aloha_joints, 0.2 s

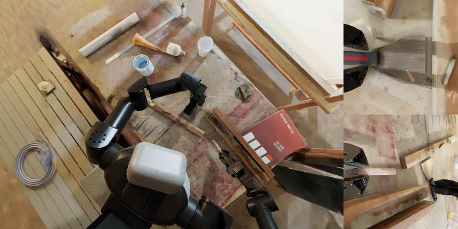R joints 13 -87 48 -105 -33 -24 17, 228 -261 53, 28 71 -65, 93 -37 0, 16. L joints -52 15 -65 -61 -47 -47 -80, 416 41 18, -8 0 -100, -1 100 0, 30. Camera 251 -31 1166, 1 15 -99, 54 -84 -12
[-0.909, 0.263, -1.131, -1.062, -0.819, -0.829, -1.388, 0.33, 0.225, -1.519, 0.842, -1.840, -0.578, -0.415, 0.296, 0.17]

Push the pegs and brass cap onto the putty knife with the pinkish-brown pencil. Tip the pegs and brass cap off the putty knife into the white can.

[-0.903, 0.283, -1.119, -1.099, -0.799, -0.822, -1.412, 0.00, 0.202, -1.543, 0.820, -2.047, -0.561, -0.235, 0.251, 0.00]
